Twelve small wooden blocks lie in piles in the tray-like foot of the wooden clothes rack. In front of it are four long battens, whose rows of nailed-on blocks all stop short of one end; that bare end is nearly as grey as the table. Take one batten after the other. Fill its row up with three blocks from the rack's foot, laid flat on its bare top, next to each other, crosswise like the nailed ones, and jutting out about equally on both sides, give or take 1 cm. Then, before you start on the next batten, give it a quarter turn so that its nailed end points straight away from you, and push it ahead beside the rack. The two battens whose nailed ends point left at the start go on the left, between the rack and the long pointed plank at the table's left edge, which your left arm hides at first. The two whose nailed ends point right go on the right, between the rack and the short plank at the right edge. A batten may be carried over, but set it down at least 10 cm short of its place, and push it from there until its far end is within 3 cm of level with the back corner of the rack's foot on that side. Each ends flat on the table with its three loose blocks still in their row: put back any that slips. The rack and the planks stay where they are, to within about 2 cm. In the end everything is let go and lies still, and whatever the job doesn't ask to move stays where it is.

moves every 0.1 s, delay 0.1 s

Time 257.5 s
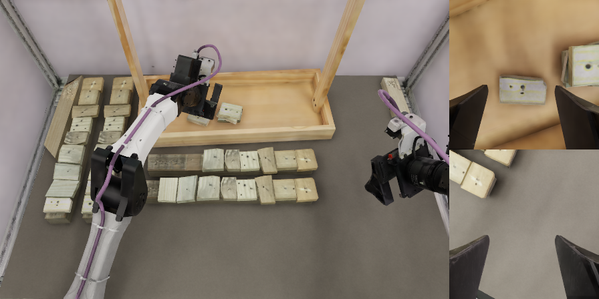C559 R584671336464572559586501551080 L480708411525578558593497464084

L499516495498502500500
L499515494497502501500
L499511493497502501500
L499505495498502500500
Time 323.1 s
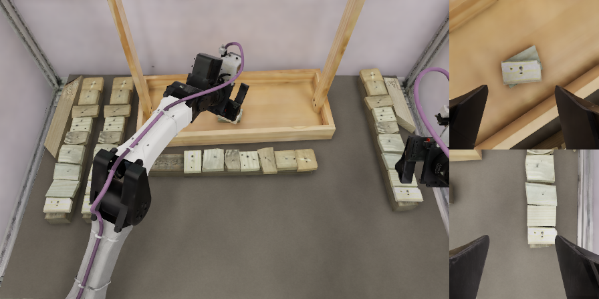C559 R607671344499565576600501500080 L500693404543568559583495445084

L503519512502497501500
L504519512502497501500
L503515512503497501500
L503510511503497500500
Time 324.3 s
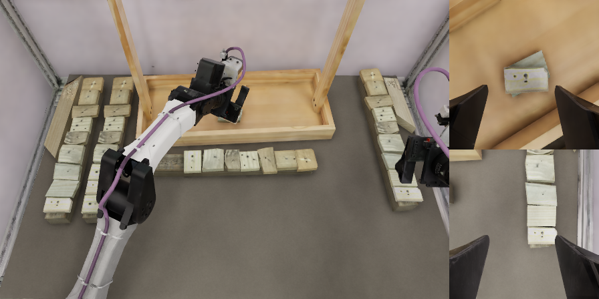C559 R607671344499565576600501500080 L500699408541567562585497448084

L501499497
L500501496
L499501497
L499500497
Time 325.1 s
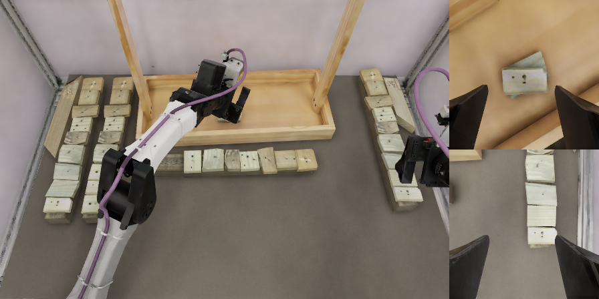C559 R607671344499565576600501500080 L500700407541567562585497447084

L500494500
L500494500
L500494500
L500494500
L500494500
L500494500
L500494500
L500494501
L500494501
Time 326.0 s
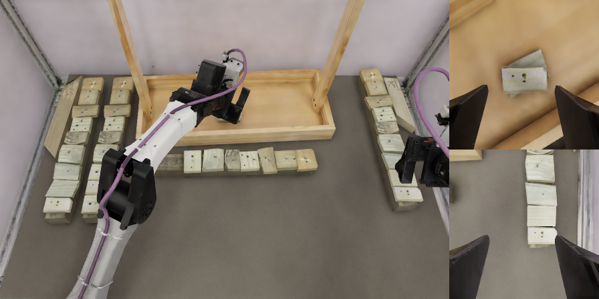C559 R607671344499565576600501500080 L500700407540568561585497447084

L500496501
L500498501
hold
hold
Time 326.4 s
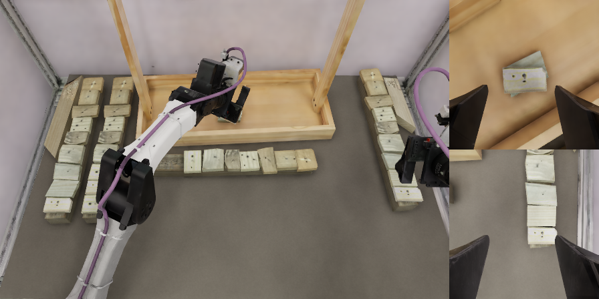C559 R607671344499565576600501500080 L500699407541567562585497447084

hold
L503503505501498499500
L506506508502495498500
L508511511504494498500
L509520512504493498500
L509527511503494499500
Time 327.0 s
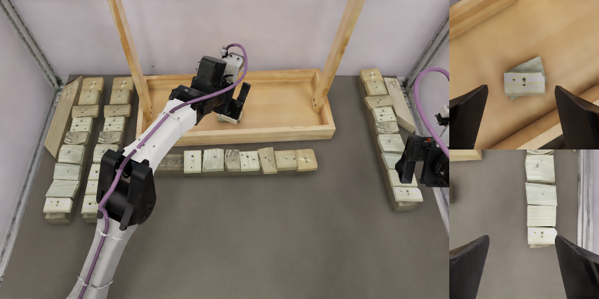C559 R607671344499565576600501500080 L502696409540564566587497450084

L506534509501496499500
L503540506499497500500
L500544504498498501500
L499547502497498502500
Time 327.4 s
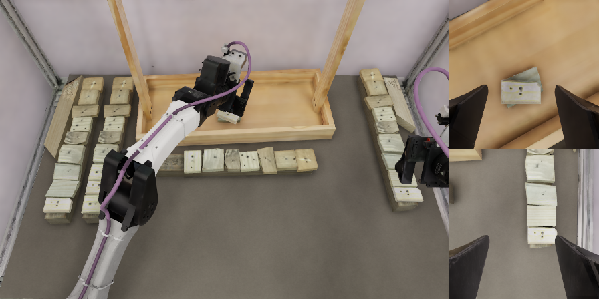C559 R607671344499565576600501500080 L503694410540560569588496452084

L498550501496498503500
L498550500496499503500
L498548500496499503500
L498548499495499503500
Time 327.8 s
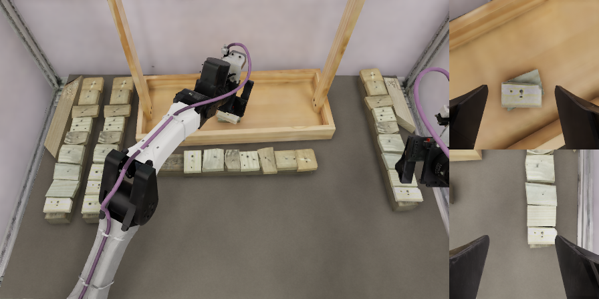C559 R607671344499565576600501500080 L503696411540559570588496453084

L498546499495499503500
L498544499495499503500
L498543499495499503500
L498542499496499503500
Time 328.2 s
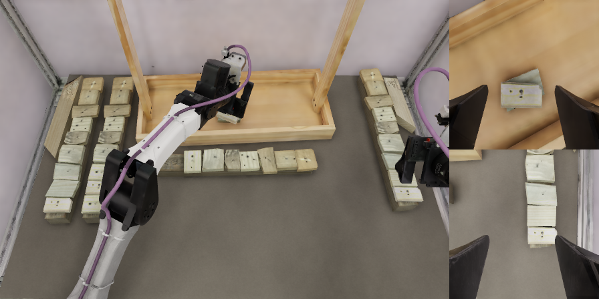C559 R607671344499565576600501500080 L503697411540560570588496453084

L498539499496499503500
L498528498497499502500
L499514499
hold
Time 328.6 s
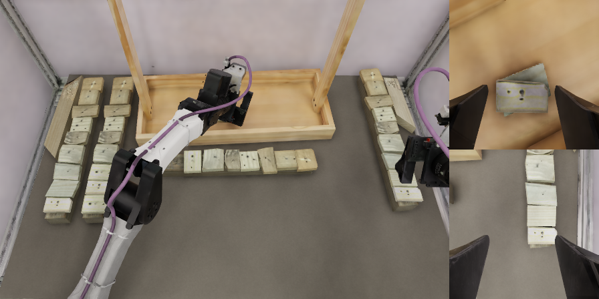C559 R607671344499565576600501500080 L503709410537564567589497454084

L502493502
L501493501
L501495500
L501495500
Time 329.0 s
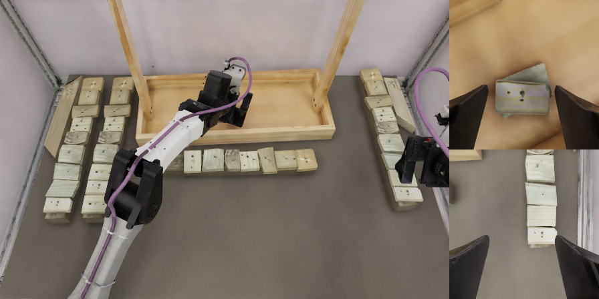C559 R607671344499565576600501500080 L503709411537563568589497454084

L501496499
L501496499
L501496499
L500496500
L501496500
L500496500
L500496500
L500496500
L500496500
L500496500
L500497500
L500496500
L500496500
L500495500
L500495500
L500495500
L500494500500501500460
L500494501501500499460
L500494501501500499460
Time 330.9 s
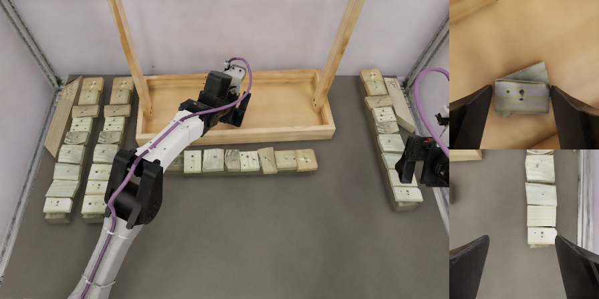C559 R607671344499565576600501500080 L503709410537564568589497454069

L501494501501500499460
L501494501501501499460
L501494501501500499460
L501476503504500498490
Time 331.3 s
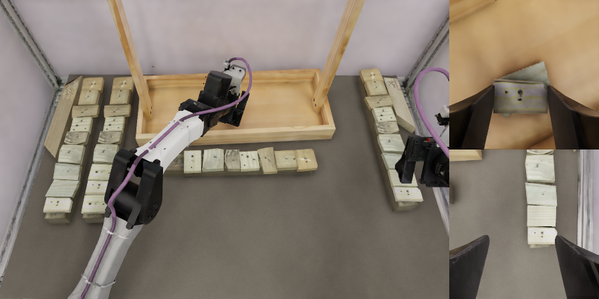C559 R607671344499565576600501500080 L503709410537564568589497454064

L501459505506500497490
L501454502506500497490
L501456499504500498490
L499455494
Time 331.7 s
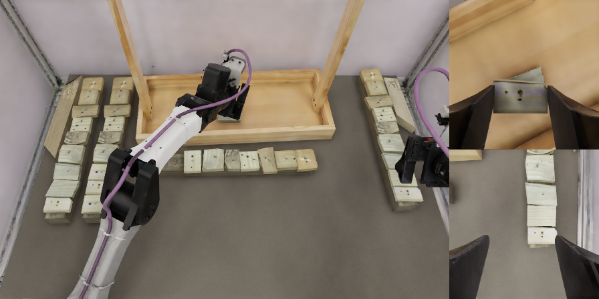C559 R607671344499565576600501500080 L503696411539558571589497454064

L498456488499501500490
L493460479498506501490
L487461472499511502490
L480473466499518502490
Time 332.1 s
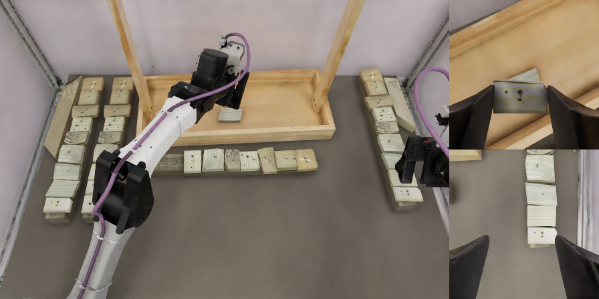C559 R607671344499565576600501500080 L502681407541557571588496452064

L474488465499523504490
L470505467500527504490
L466516472501528504490
L467521472501530504490
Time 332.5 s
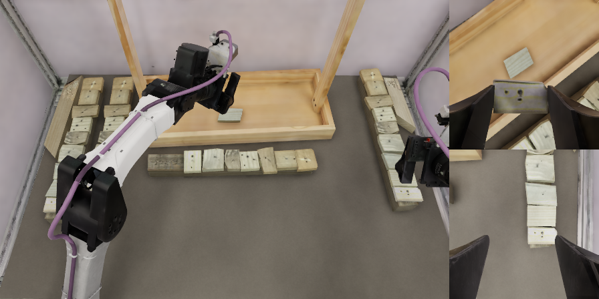C559 R607671344499565576600501500080 L495674395552559562578497437064

L471517471502532503490
L475518470502533502490
L476523467500533502490
L482526472498527502490
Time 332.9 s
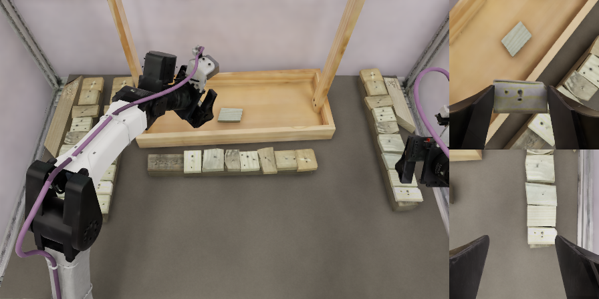C559 R607671344499565576600501500080 L485676388564560548560500420064

L480533469495527503490
L478536464494528503490
L481534467493524502490
L476530463493525501490
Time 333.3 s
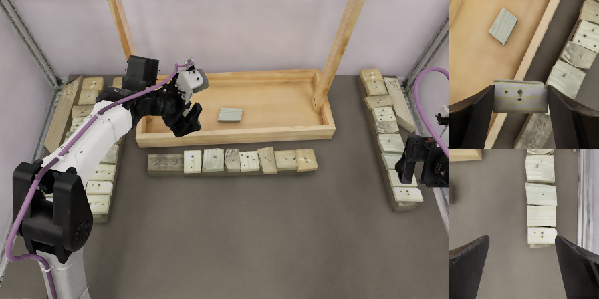C559 R607671344499565576600501500080 L479679382571562533540502409064

L474524459494527500490
L472525454494530500490
L469526452495531499490
L478533460495525498490
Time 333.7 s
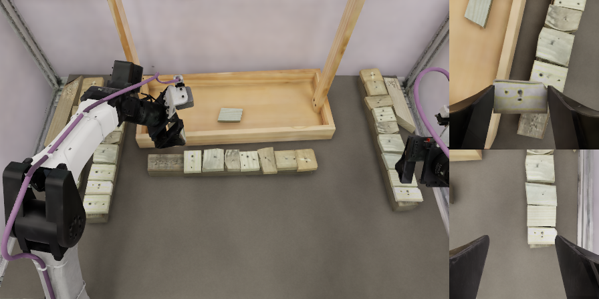C559 R607671344499565576600501500080 L469684372574566513517501401064

L487537469495520497490
L496537478494513496490
L502543481492509496490
L504546484490505496490
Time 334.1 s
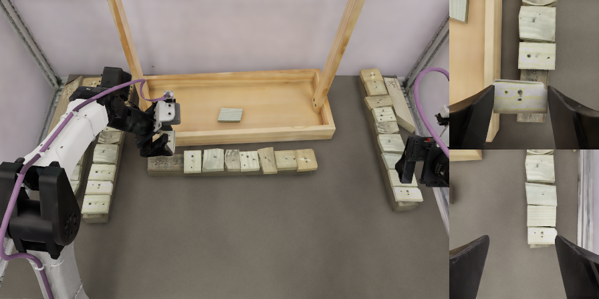C559 R607671344499565576600501500080 L466686368575566506503506400064

L505546487490504496490
L506543490491503496490
L506540492491502496490
L506538491491502496490
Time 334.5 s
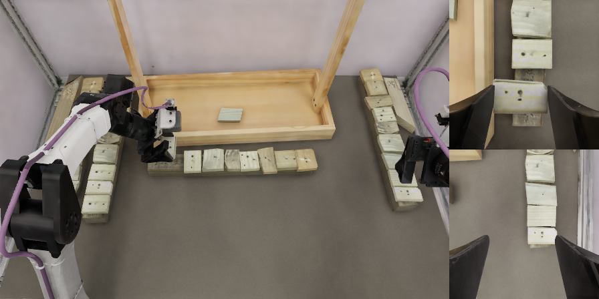C559 R607671344499565576600501500080 L466691367575566504501505400064

L507537491491502496490
L509538490490502496490
L510539488489502496490
L510537487489502496490
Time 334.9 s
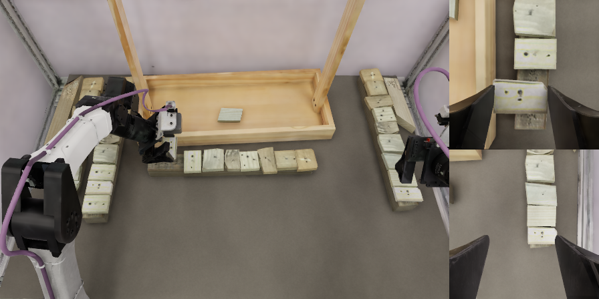C559 R607671344499565576600501500080 L466693368575566506501507400064

L509534486488502497490
L507532486488502497490
L506530487488501497490
L505530487488501497490
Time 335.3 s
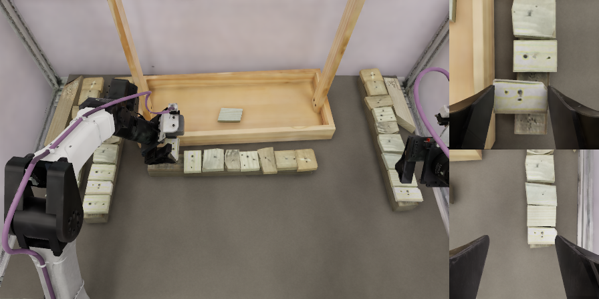C559 R607671344499565576600501500080 L467694368575566505501507400064

L505529487489501497490
L505527488490501497490
L504520489492501498490
L503510494495501498490
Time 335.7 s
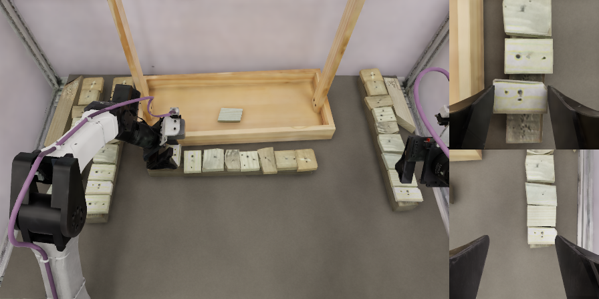C559 R607671344499565576600501500080 L468700366576565500500500400064

L502501498
L501498499
L500498499
L499498500
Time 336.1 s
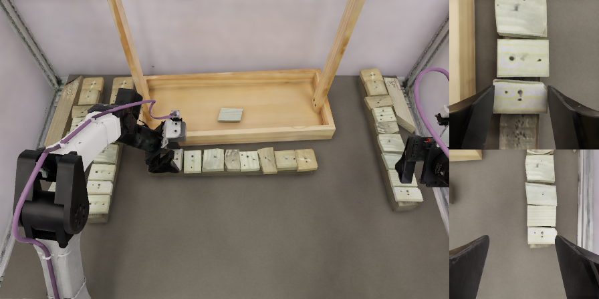C559 R607671344499565576600501500080 L469702365577563498499497400064

L499498500
L499498501
L499498502
L499498502
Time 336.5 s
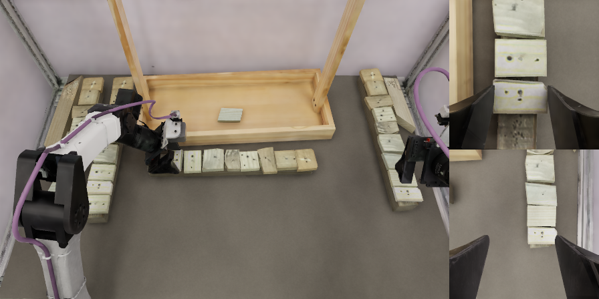C559 R607671344499565576600501500080 L469702364577563497499496400064

L499498503
L499498503
L499498503
L499498503
L499499502
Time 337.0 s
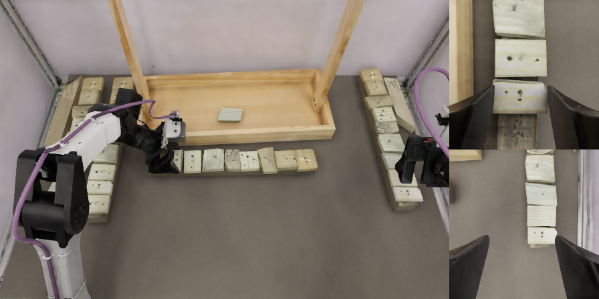C559 R607671344499565576600501500080 L469702364577563497499496400064

hold
hold
hold
L499500500501500500521
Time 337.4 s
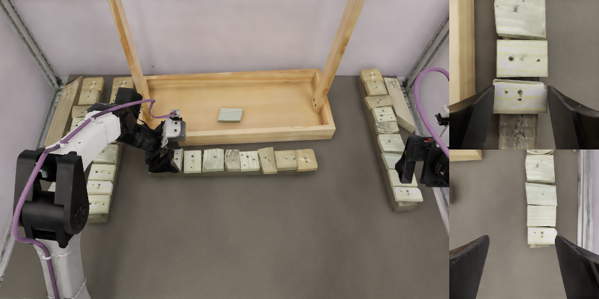C559 R607671344499565576600501500080 L469702364577563497499496400064

L499500500501500500521
L499501500501500500520
hold
hold
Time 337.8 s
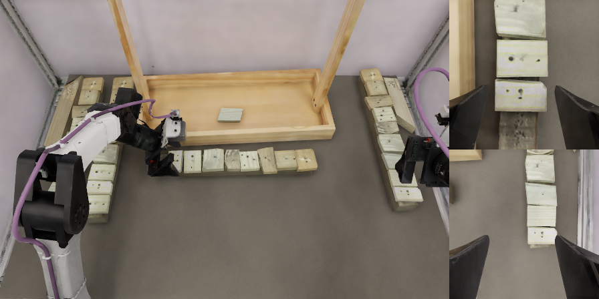C559 R607671344499565576600501500080 L469702365577563497499496400084

hold
hold
L500489501503500500500
L500477502506500500500
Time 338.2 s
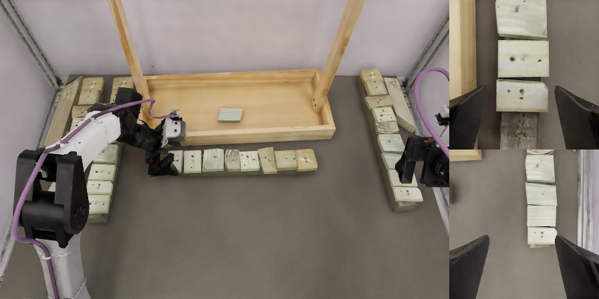C559 R607671344499565576600501500080 L469702365577563498499497400084

L500468501506499500500
L499461501505499500500
L502452503504496500500
L505447505501492499500
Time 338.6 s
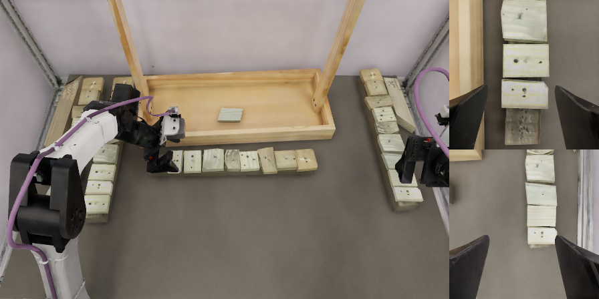C559 R607671344499565576600501500080 L469696365578563500499502400084

L512460514498484499500
L518475520495478499500
L523490526495474499500
L525501530495471499500
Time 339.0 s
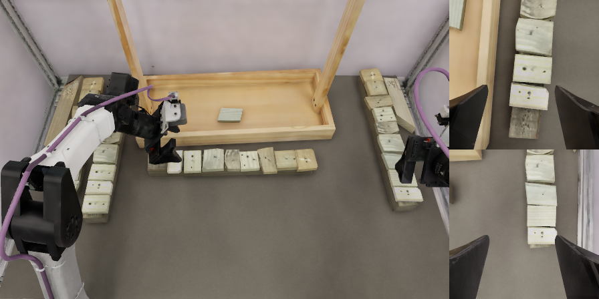C559 R607671344499565576600501500080 L473687369578562510513500401084

L523502532496468499500
L522497536499466499500
L521492540501466498500
L521491541503465498500
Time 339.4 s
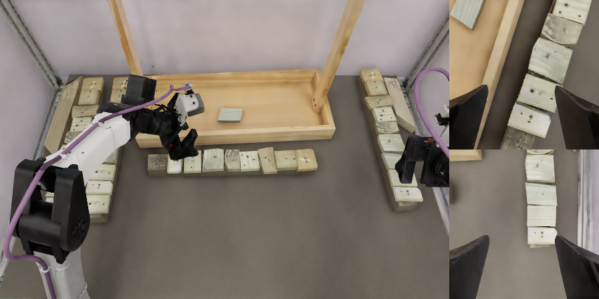C559 R607671344499565576600501500080 L479690374574563524534495406084

L520491541503465498500
L520495541503465498500
L520498541502465498500
L520499543503464497500
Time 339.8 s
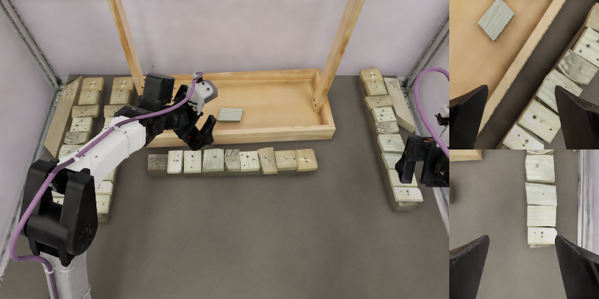C559 R607671344499565576600501500080 L487690382564563545560495420084

L520494546504464497500
L519489546506463497500
L519486546507464497500
L518487544507463497500
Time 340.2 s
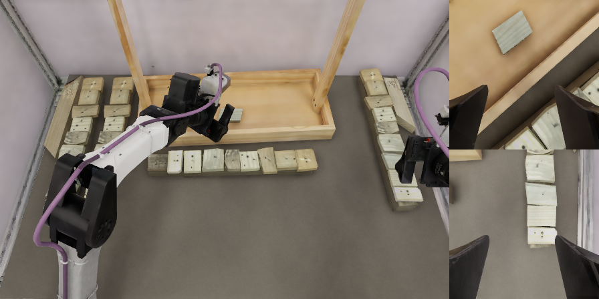C559 R607671344499565576600501500080 L494691391549563560580496440084

L517491541506464497500
L515496538505464497500
L511505534503466498500
L507512530502469499500
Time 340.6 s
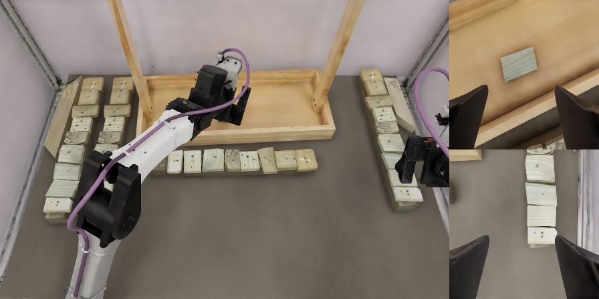C559 R607671344499565576600501500080 L502689402533559574593496462084

L500511521502476500500
L495515514501482500500
L493514510501486500500
L496509512503489499500
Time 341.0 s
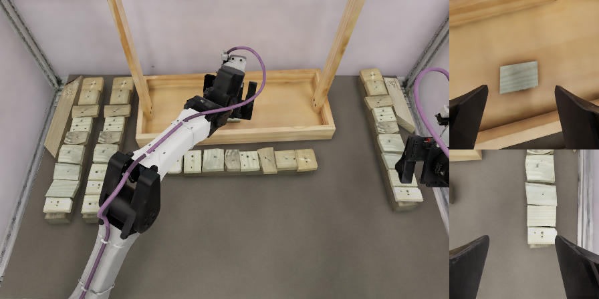C559 R607671344499565576600501500080 L503695405521560577597497476084

L498508513504491499500
L498506511504492499500
L499503512505493499500
L500500513506493498500
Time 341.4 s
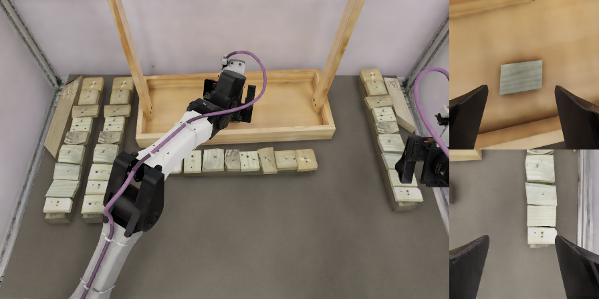C559 R607671344499565576600501500080 L503700406518562576598497479084

L500499514506493498500
L500499515507494498500
L500497515507494498500
L500494514507494498500
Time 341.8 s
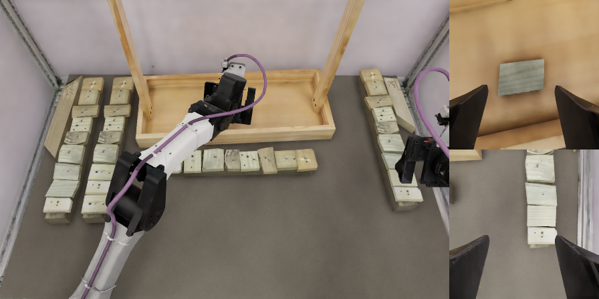C559 R607671344499565576600501500080 L503703406518562576598498479084

L499493514507494498500
L499492513506494498500
L499491513507494498500
L499491513506494498500
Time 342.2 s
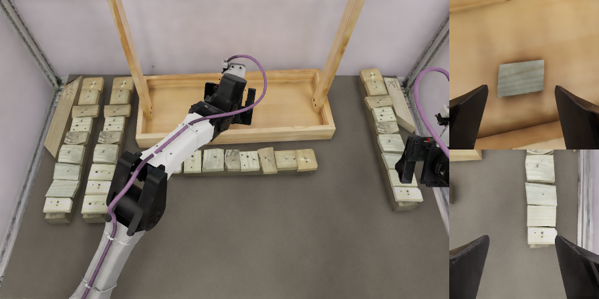C559 R607671344499565576600501500080 L503703407518562577598498479084

L499493511506494498500
L499494508504496498500
L499497504502497499500
hold
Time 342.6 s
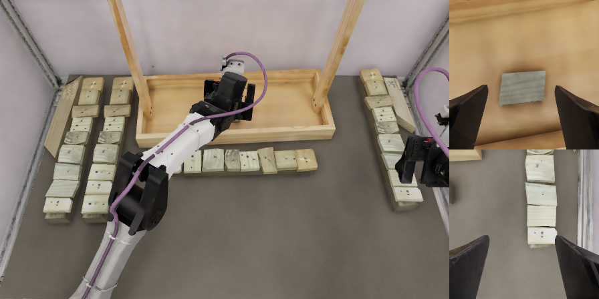C559 R607671344499565576600501500080 L503701410515557581599497484084

hold
hold
L501502498
L501502498
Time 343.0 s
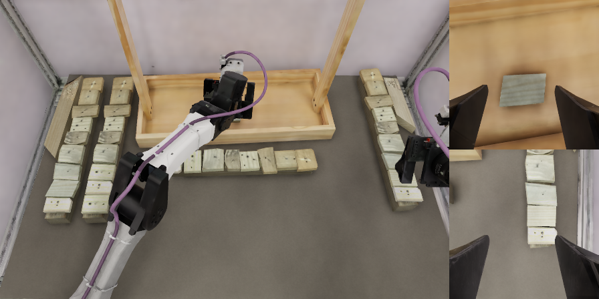C559 R607671344499565576600501500080 L503701410514557581599497485084

L501502498
L501502498
L501502498
L501502498
L501501498
L501501498
L501501498
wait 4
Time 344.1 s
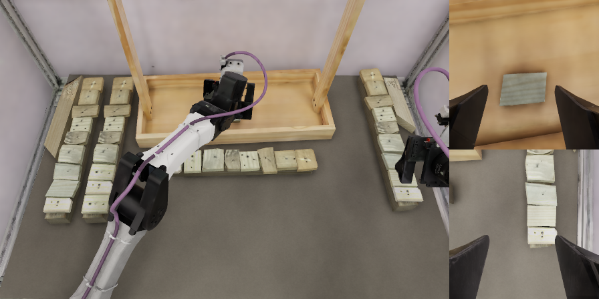C559 R607671344499565576600501500080 L502701410514557581599497485084

hold
L502503502500500500500
L503506505500498500500
L503513507
L501519505499497500500
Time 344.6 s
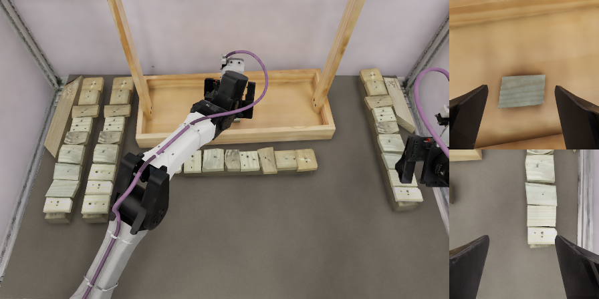C559 R607671344499565576600501500080 L504701412515556581599496485084

L498520502499496501500
L497517501499496501500
L497510501500497500500
L497506502501497500500
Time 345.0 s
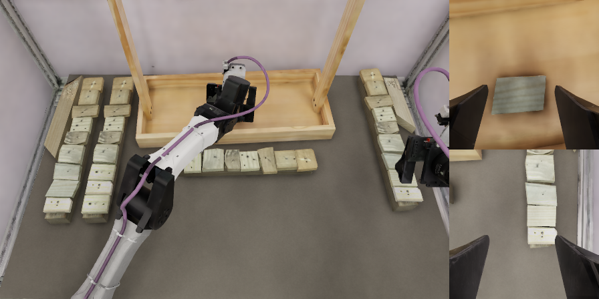C559 R607671344499565576600501500080 L504708412513559580599497486084

L497505502502497500500
L497507502502497500500
L497510502
L497512501
